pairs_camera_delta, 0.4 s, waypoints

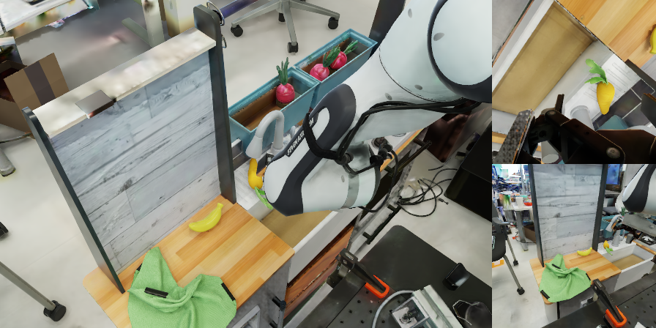R 85 42 986, -22 37 90, -97 -20 -15, 85. Camera 910, 0 -65 -76

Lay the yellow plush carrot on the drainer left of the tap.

position x=-1 y=-2 z=+2 rotation rx=+0.3 ry=-0.2 rz=+0.0
